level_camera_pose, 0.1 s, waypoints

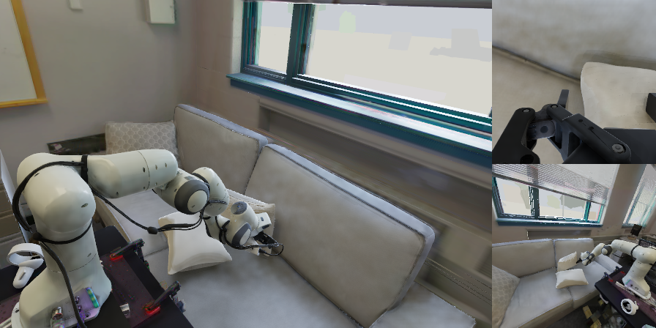R 124 978 1078, 35 87 35, -83 11 55, 79. Camera 1059, 2 45 89, 100 -4 0
R531745519535587535417511555079

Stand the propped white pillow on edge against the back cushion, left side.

R520734516534587536420506560079
